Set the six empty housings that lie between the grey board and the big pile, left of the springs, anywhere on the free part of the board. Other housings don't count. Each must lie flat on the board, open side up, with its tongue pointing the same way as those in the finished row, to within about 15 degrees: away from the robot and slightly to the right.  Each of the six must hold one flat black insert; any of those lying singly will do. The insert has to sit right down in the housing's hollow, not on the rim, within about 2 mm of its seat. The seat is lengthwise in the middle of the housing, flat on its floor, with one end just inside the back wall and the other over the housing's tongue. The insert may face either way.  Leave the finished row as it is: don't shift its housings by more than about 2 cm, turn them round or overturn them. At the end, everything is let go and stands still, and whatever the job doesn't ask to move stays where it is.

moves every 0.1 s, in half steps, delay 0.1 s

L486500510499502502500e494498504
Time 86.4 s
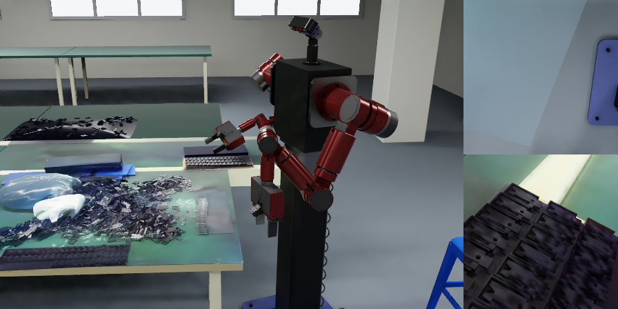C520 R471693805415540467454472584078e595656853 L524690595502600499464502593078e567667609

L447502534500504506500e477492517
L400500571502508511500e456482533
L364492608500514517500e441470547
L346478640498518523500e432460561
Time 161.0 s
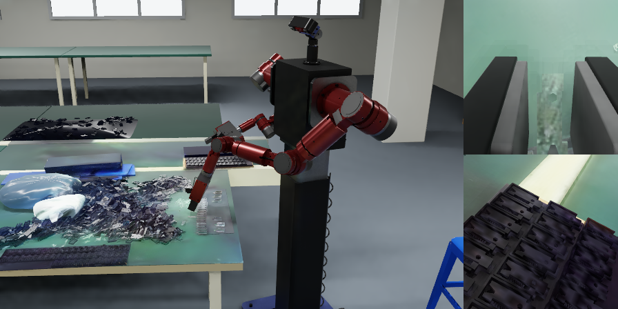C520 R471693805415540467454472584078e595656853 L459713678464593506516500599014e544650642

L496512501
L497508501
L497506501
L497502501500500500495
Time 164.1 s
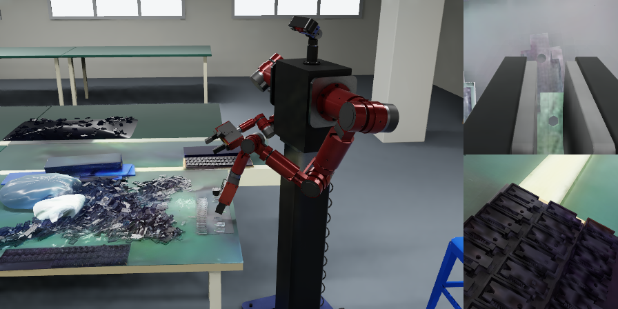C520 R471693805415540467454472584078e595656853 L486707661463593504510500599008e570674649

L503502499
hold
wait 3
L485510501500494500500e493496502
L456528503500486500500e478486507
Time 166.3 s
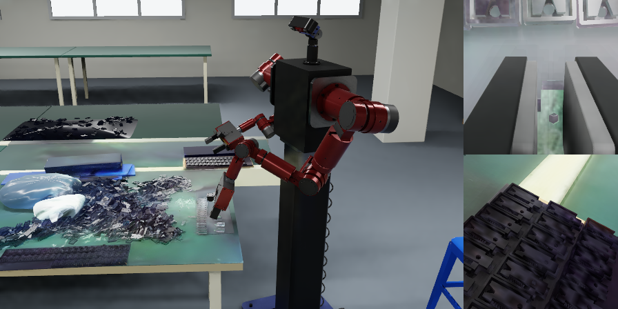C520 R471693805415540467454472584078e595656853 L480712661463593501501500600008e568672649

hold
hold
hold
L500500500500500500514
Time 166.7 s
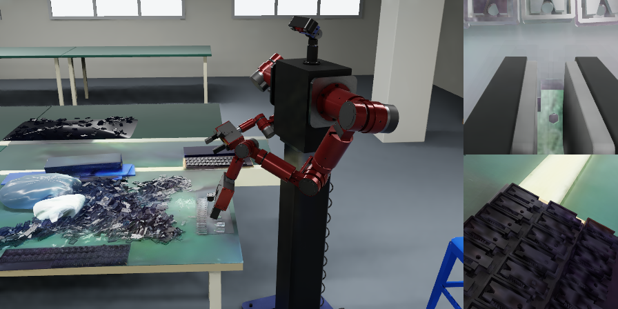C520 R471693805415540467454472584078e595656853 L480712661463593501501500600008e568672649

L500500500500500500506
hold
hold
hold
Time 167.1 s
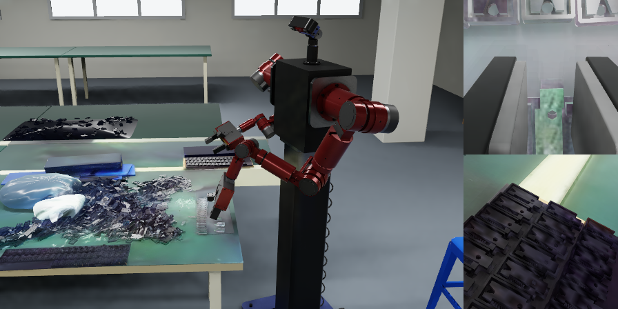C520 R471693805415540467454472584078e595656853 L480712661463593501501500600015e567672649

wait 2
L500488500
L500478500
L502474501
L504474501e491498484
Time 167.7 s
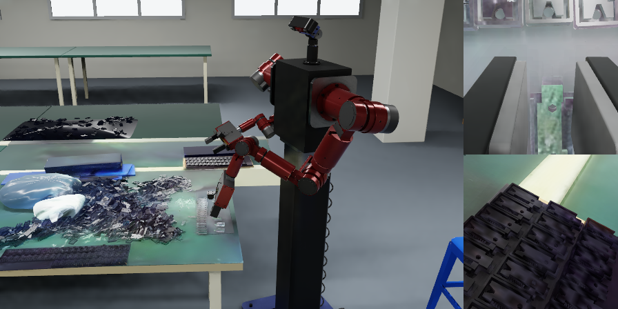C520 R471693805415540467454472584078e595656853 L480710661464593501501500600015e567671649

L502484501e492500482
L499496496
hold
hold
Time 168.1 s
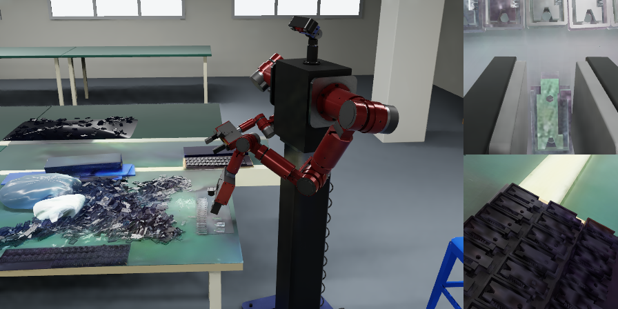C520 R471693805415540467454472584078e595656853 L481707661463593501501500600015e565671647

hold
L494500506500502500500e494496498
L476500521500506500500e477484492
L454498533498508499500e457470485
L444498533499506497500e441454481
L439498529499504496500e434442476
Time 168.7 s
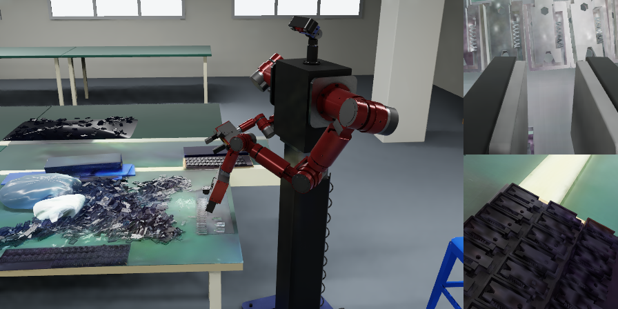C520 R471693805415540467454472584078e595656853 L474708666464593502505499600015e559666645

L441498515498500495500e434434476
L446498498498494495500e440432478
L454496486498490495500e448436484
L464492481497490497500e462446488
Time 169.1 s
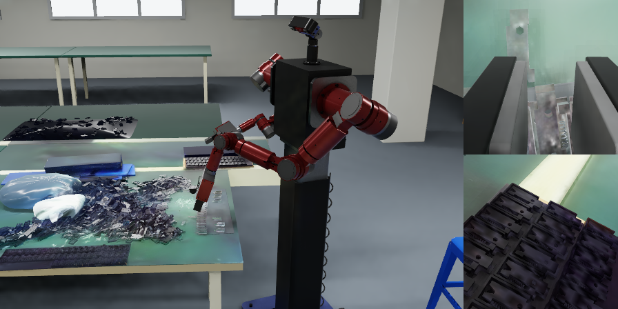C520 R471693805415540467454472584078e595656853 L463708669469595502503499600015e547654640

L478492484498494499500e477466492
L492496493e491486497
hold
hold
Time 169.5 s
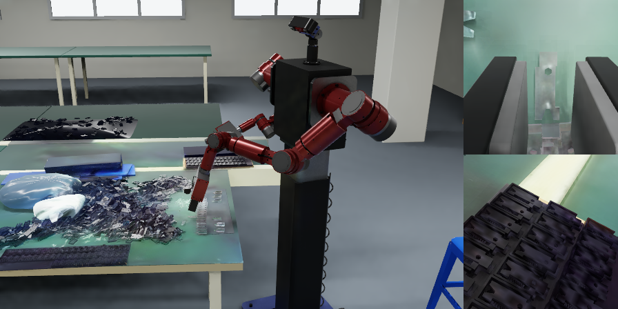C520 R471693805415540467454472584078e595656853 L460707667470595500499500600015e542648639

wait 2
L496510499
L494520500
L494522500
L496522499499502497500
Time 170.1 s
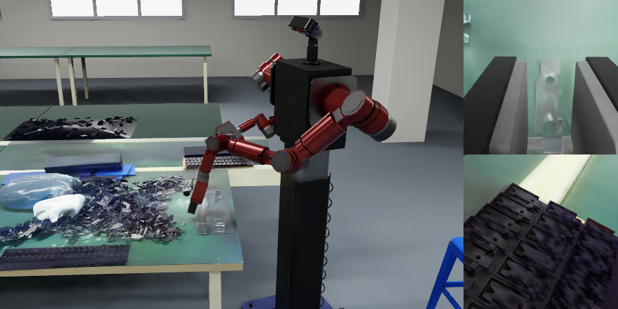C520 R471693805415540467454472584078e595656853 L459710667470595500499500600015e542647639

L498512499
L497510501
L496516501
L498512499
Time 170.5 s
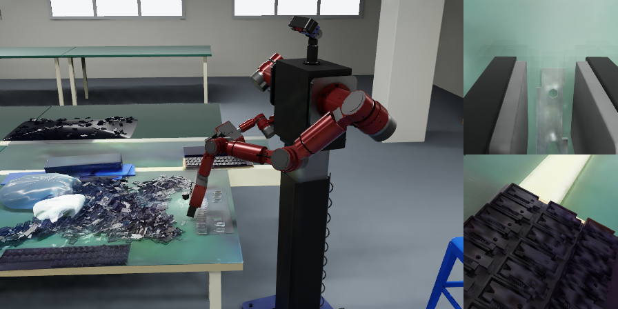C520 R471693805415540467454472584078e595656853 L458714667470596500499500600015e542646640

L499506502
L499504502
L500502500500502500495
L500500500499502502495
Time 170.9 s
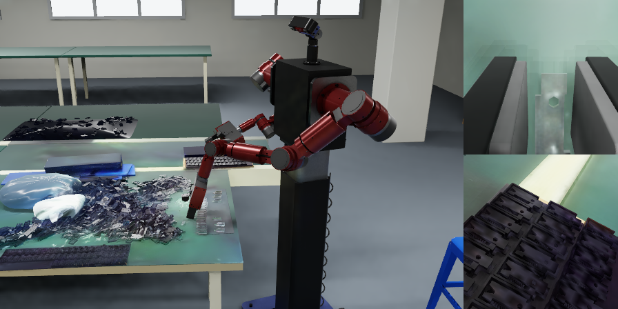C520 R471693805415540467454472584078e595656853 L458715667471596500500500600013e541646641

L500500500500500500495
L500502500500500500495
L500500500500500500495
L500502500500500500495
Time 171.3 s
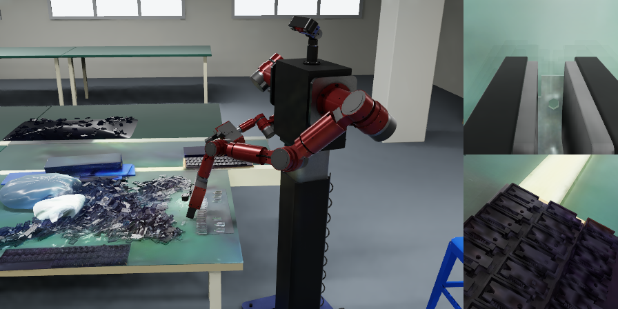C520 R471693805415540467454472584078e595656853 L457715667470595500500500600008e542646640

L500500500500500500495
L500490500500500500508
L500500500
L500500500
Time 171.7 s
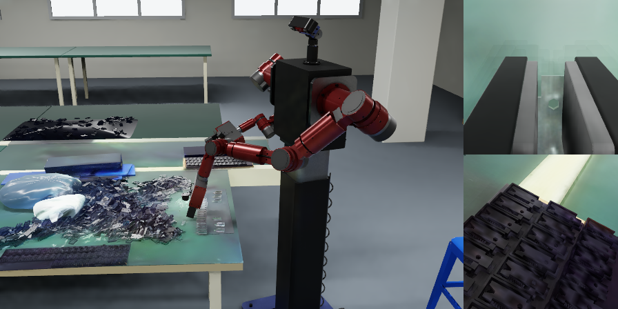C520 R471693805415540467454472584078e595656853 L458714667470595500500500600008e542646640

hold
hold
hold
L500500500500500500514
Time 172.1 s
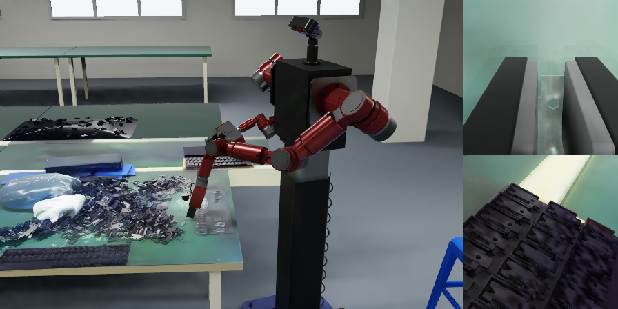C520 R471693805415540467454472584078e595656853 L458714667470595500500500600008e542647640

L500500500500500500507
hold
hold
hold
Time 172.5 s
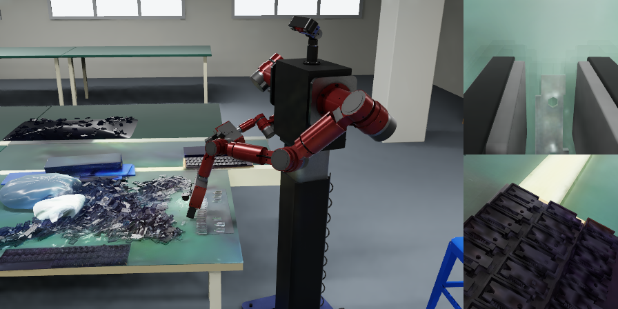C520 R471693805415540467454472584078e595656853 L458714667470595500500500600016e542646640

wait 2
L498502499
L497504501
hold
L500502500
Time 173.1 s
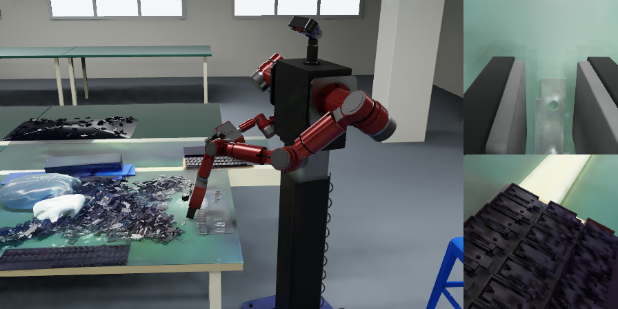C520 R471693805415540467454472584078e595656853 L457715667470595500500500600016e542646640

L500502500500500500495
L500502500500500500495
L500500500500500500495
L500500500500500500495
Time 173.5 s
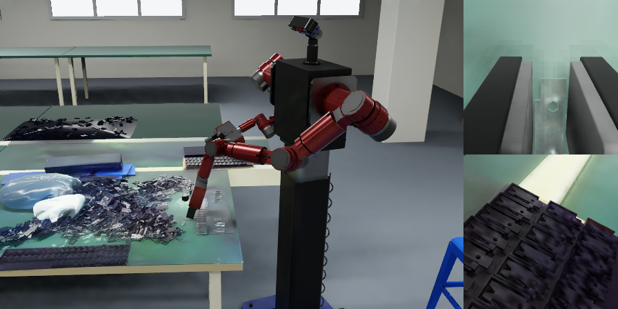C520 R471693805415540467454472584078e595656853 L457715667470595500500500600010e542646640

L500500500500500500495
L500500500500500500495
L500500500500500500495
L500490500500500500508
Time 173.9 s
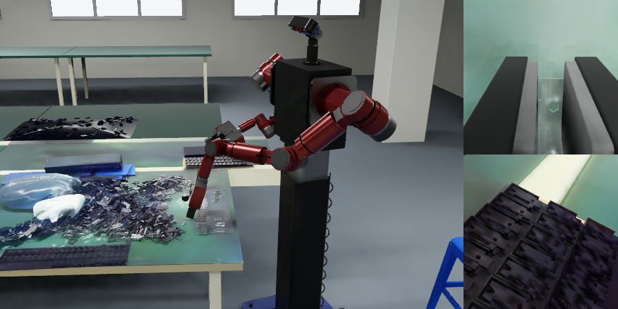C520 R471693805415540467454472584078e595656853 L457715667470595500500500600008e542646640

L500478500
L503474499
L506474496
L506474494
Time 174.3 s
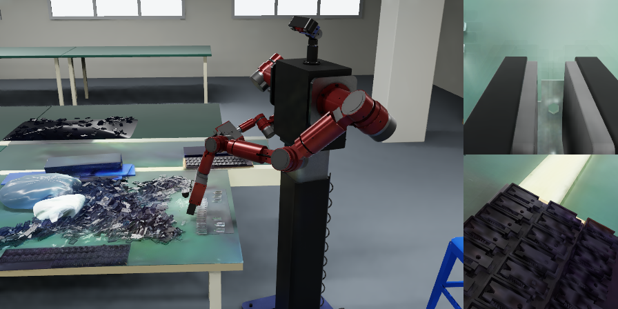C520 R471693805415540467454472584078e595656853 L458711666470595500500501600008e542646640

L506474496
L503486499
hold
Le497496490
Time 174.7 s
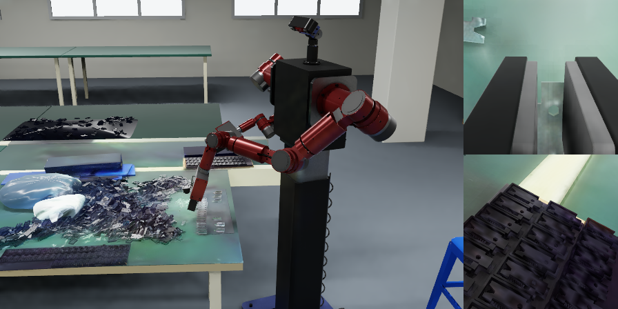C520 R471693805415540467454472584078e595656853 L459707666470595500500501600008e542647638

Le497496490
L499498496
hold
hold
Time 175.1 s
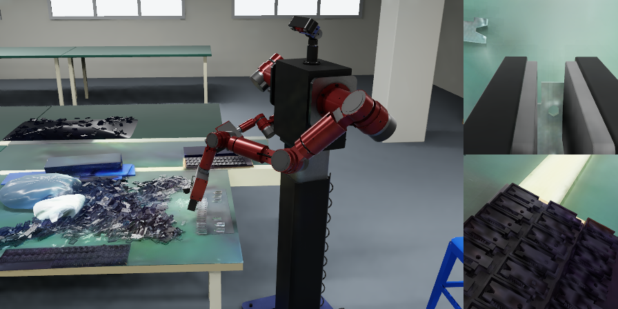C520 R471693805415540467454472584078e595656853 L459707666470595499500501600008e542647637

hold
hold
hold
hold
